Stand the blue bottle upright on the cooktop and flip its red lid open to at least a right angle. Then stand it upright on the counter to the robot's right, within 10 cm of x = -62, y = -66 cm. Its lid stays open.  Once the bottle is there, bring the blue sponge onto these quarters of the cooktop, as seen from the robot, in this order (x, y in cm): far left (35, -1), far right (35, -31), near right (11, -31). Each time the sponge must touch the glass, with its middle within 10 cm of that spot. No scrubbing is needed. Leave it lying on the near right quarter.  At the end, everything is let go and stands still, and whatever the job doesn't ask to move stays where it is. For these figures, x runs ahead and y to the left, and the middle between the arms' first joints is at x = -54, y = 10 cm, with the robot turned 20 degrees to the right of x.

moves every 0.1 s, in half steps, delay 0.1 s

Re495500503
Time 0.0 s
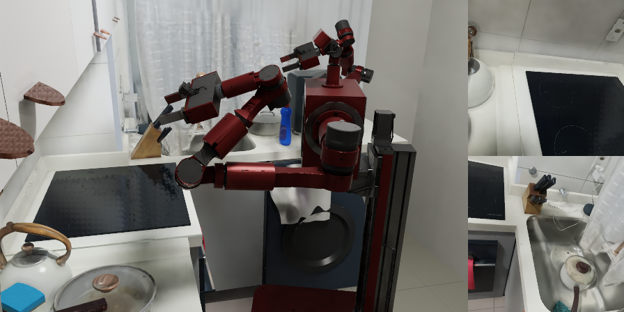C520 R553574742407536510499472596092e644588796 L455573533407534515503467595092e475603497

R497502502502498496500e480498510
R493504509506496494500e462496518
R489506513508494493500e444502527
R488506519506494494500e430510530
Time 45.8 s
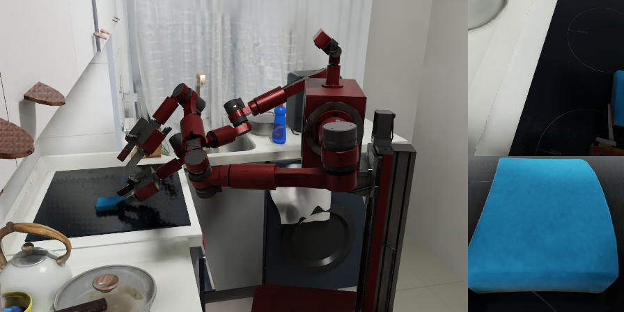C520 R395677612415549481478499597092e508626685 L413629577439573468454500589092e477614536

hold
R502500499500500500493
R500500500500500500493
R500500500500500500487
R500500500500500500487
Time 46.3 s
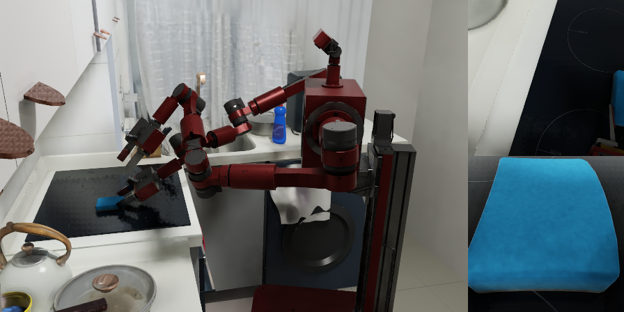C520 R395677612415549481478499597083e508626685 L413629577439573468454500589092e477614536

R500500500500500500487
R500500500500500500487
R500500500500500500487
R500502500500500500487
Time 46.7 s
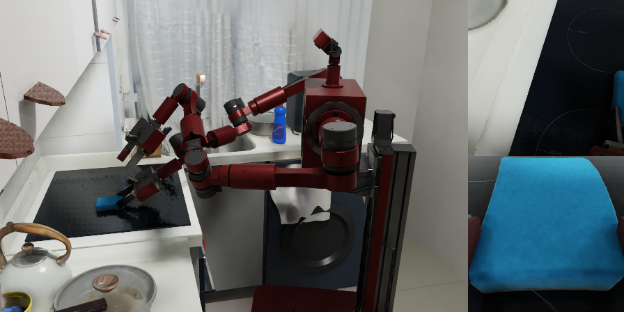C520 R395677612415549481478499597066e508626685 L413629577439573468454500589092e477614536

R500500500500500500487
R500500500500500500493
R500500500500500500493
R500488500500500500493
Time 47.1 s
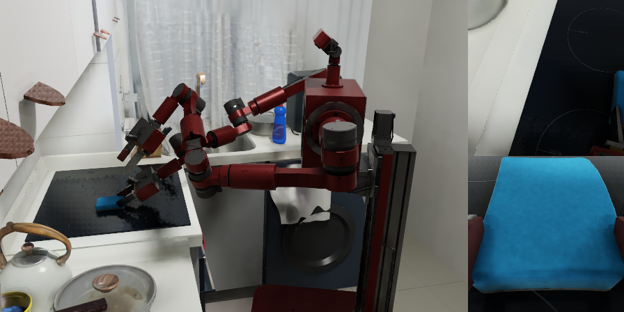C520 R395677612415549481478499597063e508626685 L413629577439573468454500589092e477614536

R500476500
R500470500
R498472501
R498484501
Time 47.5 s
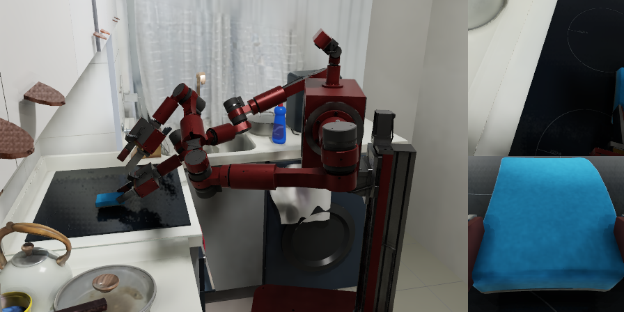C520 R395674611415549481477500597063e508625686 L413629577439573468454500589092e477614536

R500496500
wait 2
R498500504e499500503
R491500512499500498490e499504505
R482502525500500496490e499508510
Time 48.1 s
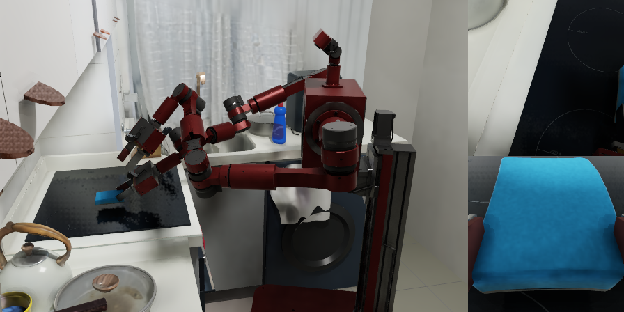C520 R395671612415549481477499597063e507624687 L413629577439573468454500589092e477614536

R473502537499498494490e499512514
R467504550e499516522
R458504567498500497490e499520526
R454504579e499520526
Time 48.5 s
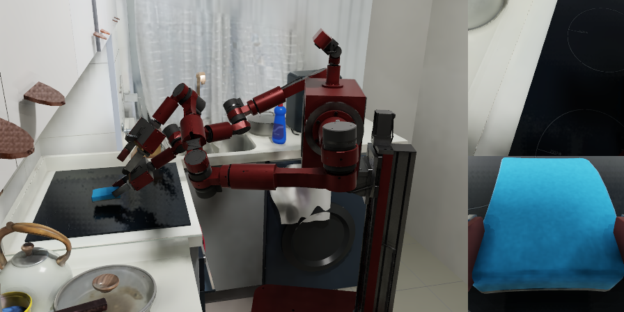C520 R389671620417552479476500597063e507626690 L413629577439573468454500589092e477614536

R450504592496502498490e500520531
R449504602e499520533
R450506611498506501490e499520533
R453506616498506504490e501518532
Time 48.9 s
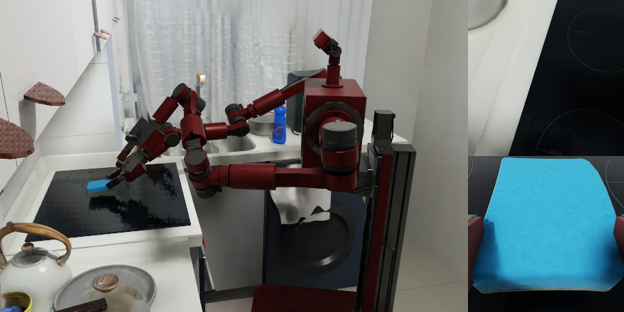C520 R378671640417552479476501597063e507630696 L413629577439573468454500589092e477614536

R458508613499506503490e501518532
R465510609499508503490e499514526
R474508593501506502490e500512523
R483508569501504502490e500508516
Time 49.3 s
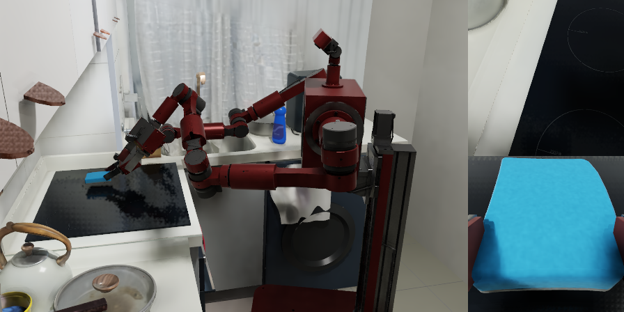C520 R370673662415550483480500598063e507634702 L413629577439573468454500589092e477614536

R490504541e502506511
R496502516e500502504
hold
hold
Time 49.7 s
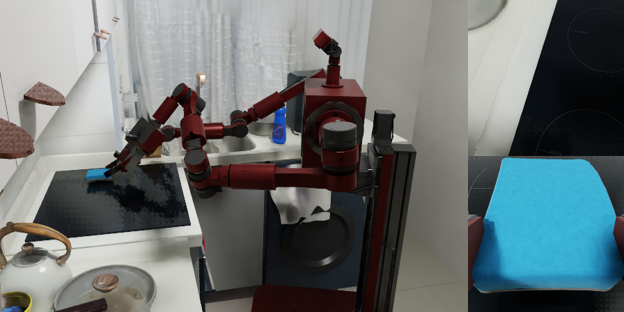C520 R368673670415550484482500598063e507635704 L413629577439573468454500589092e477614536

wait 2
R500512500
R500522500
R500526500
R502526499
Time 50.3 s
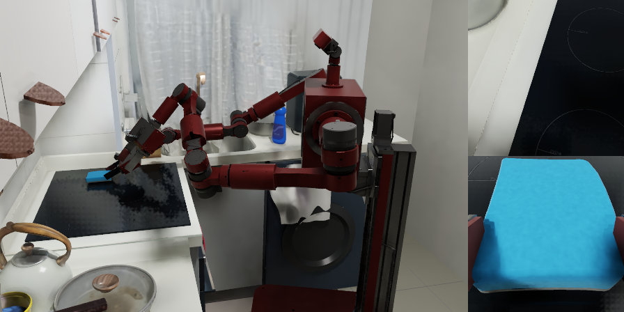C520 R368676671415550484482499598063e507635704 L413629577439573468454500589092e477614536

R513516502
R524506505
R527504507
R528506509
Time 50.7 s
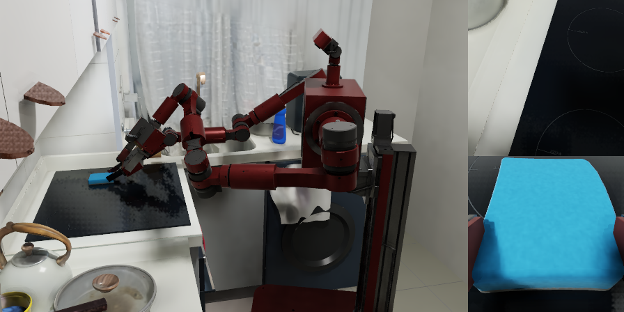C520 R370678670414549484482500598063e509639705 L413629577439573468454500589092e477614536

R527504507
R527504507
R528502509
R528504509
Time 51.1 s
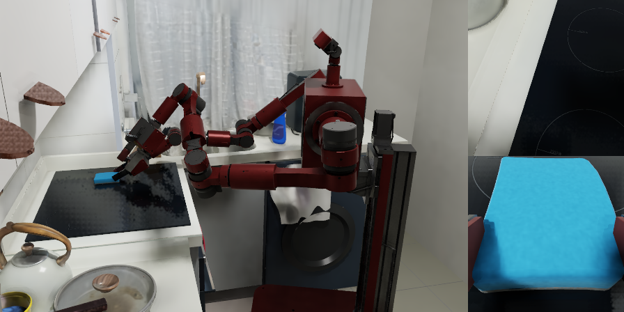C520 R375678671414549484481500598063e513648709 L413629577439573468454500589092e477614536

R527504507
R527502507
R527502507
R527502507
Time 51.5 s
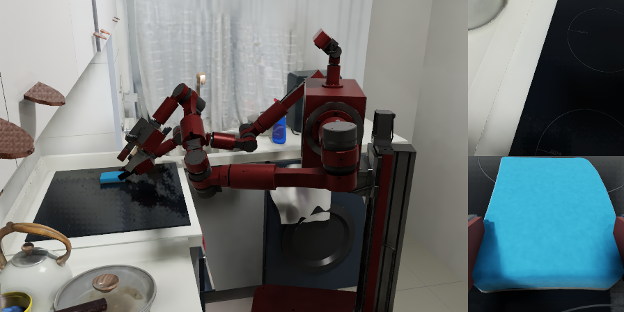C520 R381678672414549484481500598063e517654713 L413629577439573468454500589092e477614536

R527502507
R527502507
R527502507
R527502507
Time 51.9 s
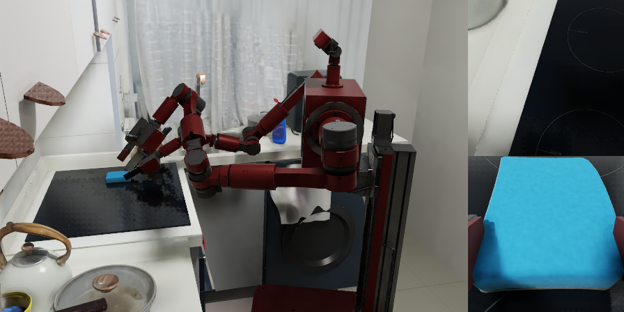C520 R388678674414549484481500598063e522659716 L413629577439573468454500589092e477614536

R527502507
R527502507
R516502504
R514502503
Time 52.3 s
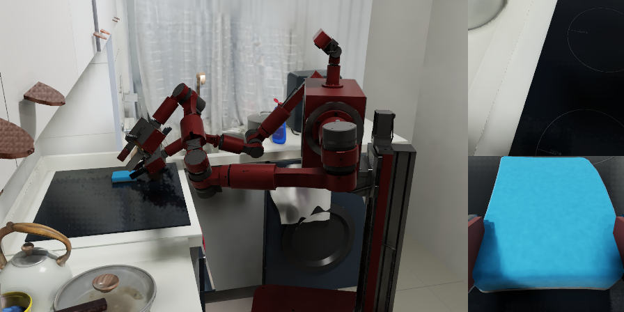C520 R393678675415549484481500598063e525663719 L413629577439573468454500589092e477614536

R518500503
R518500503
R516502504
R515500505
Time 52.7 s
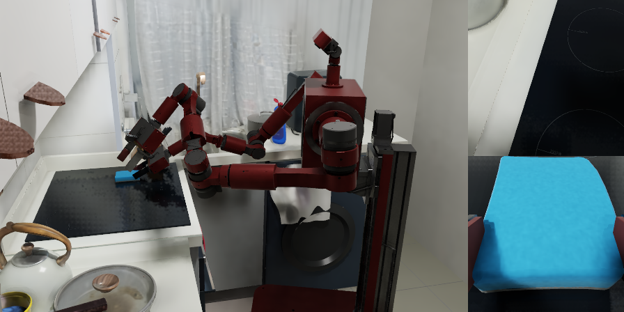C520 R396677676415549484482500598063e527665720 L413629577439573468454500589092e477614536

R514500503
R513500502
R507500500500500500530
R503502501500500500530
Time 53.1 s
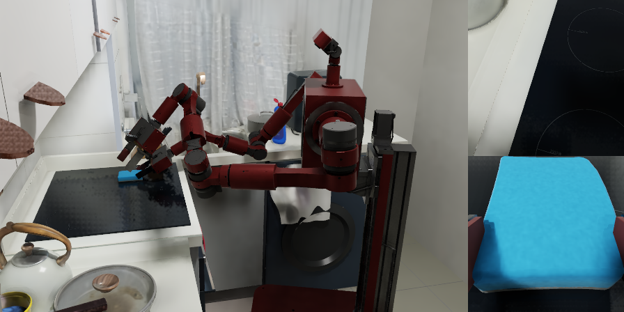C520 R399677677415549484482500598063e529667721 L413629577439573468454500589092e477614536

R500502500500500500512
hold
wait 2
R503488501
R505476501
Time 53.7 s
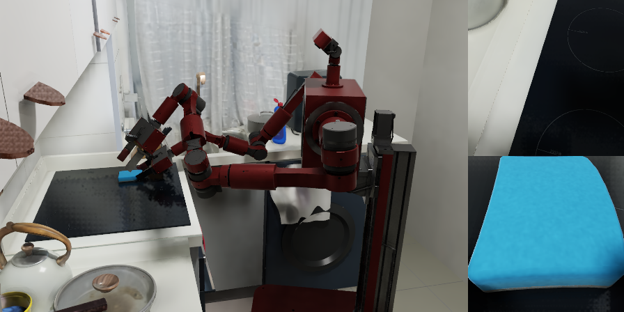C520 R399678677415550484482500598093e529667722 L413629577439573468454500589092e477614536

R507474500
R505472501
R504484502
R501496502
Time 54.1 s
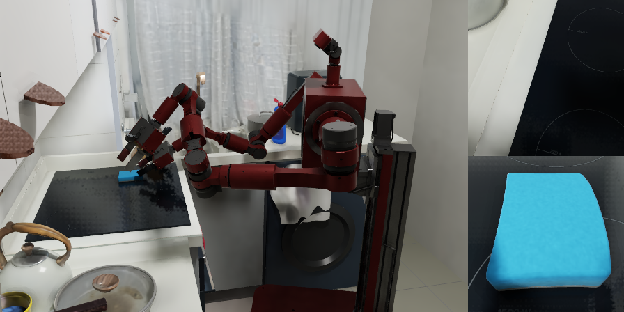C520 R400673677415550484481500598093e528666722 L413629577439573468454500589092e477614536

hold
hold
R501468506499502503500e495494503
R506410518498504508500e486484511
R506398522499504510500e485480514
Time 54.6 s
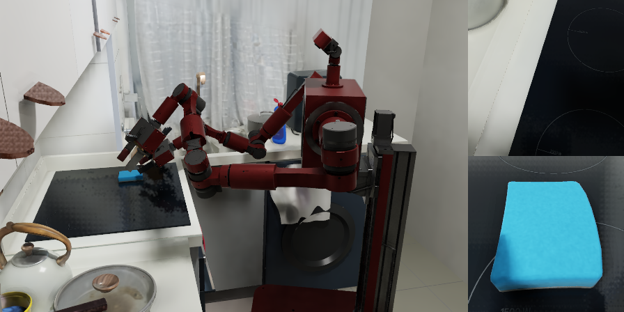C520 R401671677415550484482500598093e528666723 L413629577439573468454500589092e477614536

R503446512e491488508
R501488502
hold
hold
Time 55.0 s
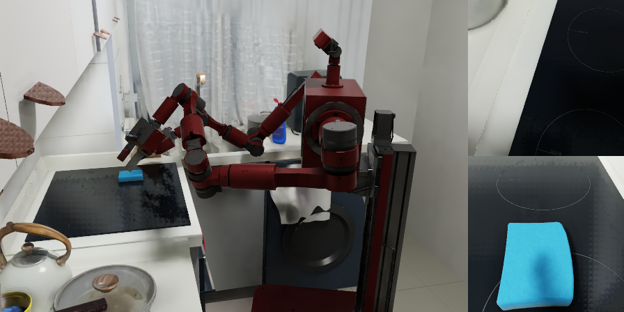C520 R401657680412545486484500599093e526663725 L413629577439573468454500589092e477614536

hold
hold
hold
hold
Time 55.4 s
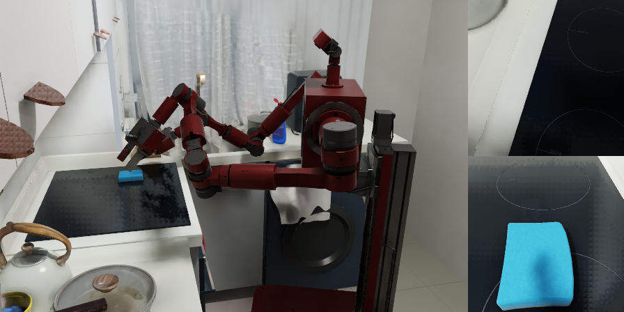C520 R401657680412545486484500599093e526663725 L413629577439573468454500589092e477614536

hold
hold
hold
hold
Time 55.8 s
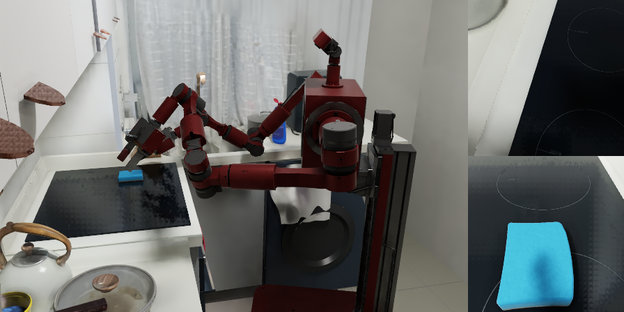C520 R401657680412545486484500599093e526663725 L413629577439573468454500589092e477614536

hold
hold
hold
hold
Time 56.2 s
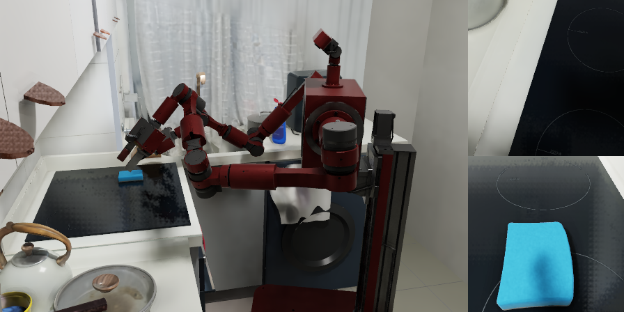C520 R401657680412545486484500599093e526663725 L413629577439573468454500589092e477614536

done
